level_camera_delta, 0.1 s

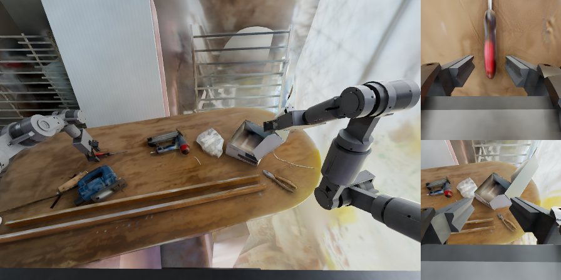R 244 456 502, -5 76 64, 100 0 9, 62. L -660 822 674, -6 98 21, 23 22 -95, 55. Base. Camera 844, 0 72 70, 100 0 0

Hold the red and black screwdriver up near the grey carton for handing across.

R500500500500500500501 L500502500500500500501 B500500500
